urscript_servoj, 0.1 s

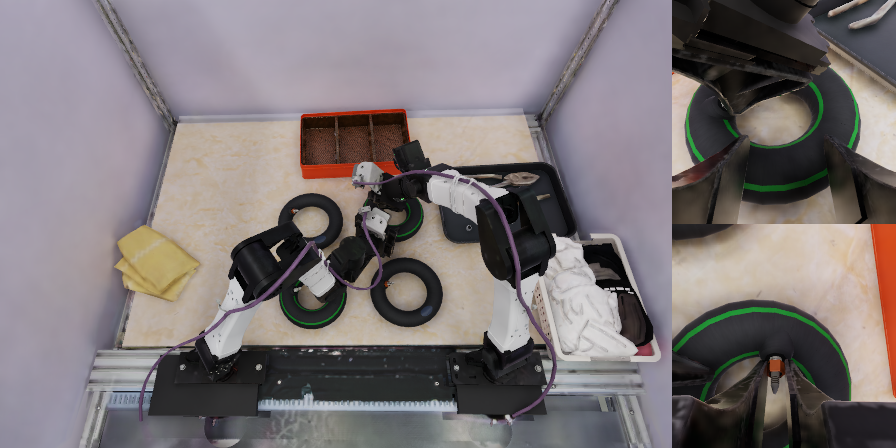R joints 25 113 77 -20 -24 -51, 410 -69 58, 27 58 -76, 96 -20 19, 13. L joints -56 126 48 74 -21 -2, 344 -80 62, 83 -56 -8, -56 -83 1, 56. Camera -160 10 979, 48 4 -88, 1 -100 -4
servoj([0.4336, 1.9731, 1.3388, -0.3491, -0.4172, -0.8968]) # right
rq_move(216) # right
servoj([-0.9720, 2.1966, 0.8297, 1.2877, -0.3696, -0.0318]) # left
rq_move(86) # left

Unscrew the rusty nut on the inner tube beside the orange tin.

servoj([0.4434, 1.9445, 1.2970, -0.3306, -0.4015, -1.0142]) # right
rq_move(139) # right
servoj([-0.9677, 2.2121, 0.8193, 1.2119, -0.3696, -0.0349]) # left
rq_move(88) # left
